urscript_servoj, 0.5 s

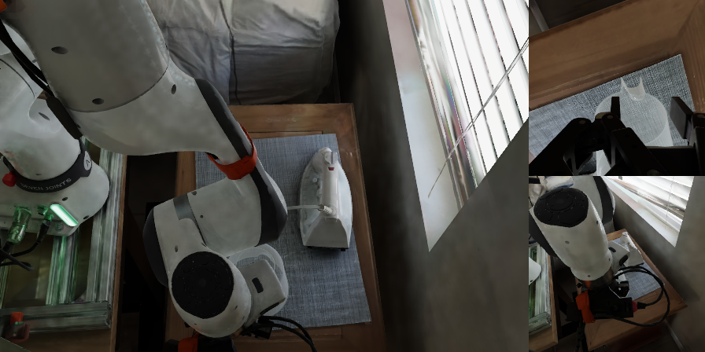R joints -28 14 -13 -151 33 160 -140, 295 -272 138, 5 12 -99, -93 36 0, 50. Camera 331 -498 1036, 3 49 -87, 100 -7 0
servoj([-0.4857, 0.2381, -0.2216, -2.6377, 0.5839, 2.8007, -2.4396])
rq_move(109)

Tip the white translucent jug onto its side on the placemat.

servoj([-0.5900, 0.4437, -0.0515, -2.5529, 0.7766, 2.9149, -2.6137])
rq_move(108)
